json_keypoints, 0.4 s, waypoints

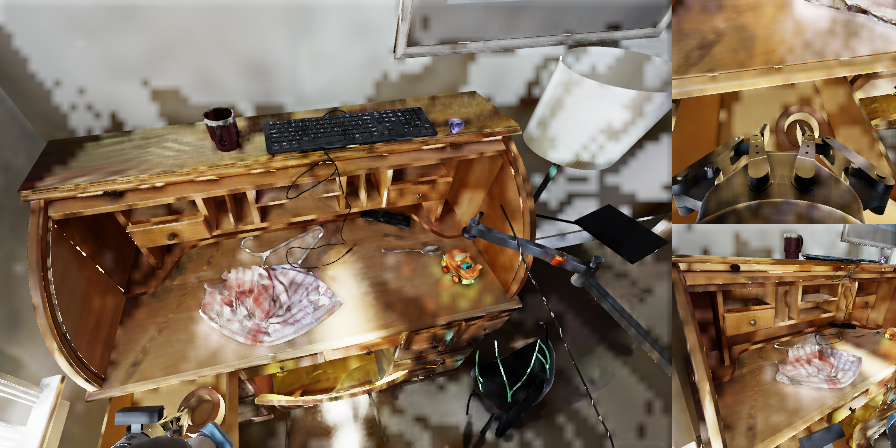R 444 370 120, 58 -10 -81, -17 -99 0, 44. Camera 177 -14 1054, 66 -14 -74, -22 -98 -1
{"arm": {"points": [374.9, 382.6, 217.1, 449.4, 402.1, 119.6, 438.5, 338.7, 119.8]}}

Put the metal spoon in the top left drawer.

{"arm": {"points": [389.5, 283.4, 332.4, 467.3, 292.1, 235.9, 447.8, 230.8, 236.1]}}
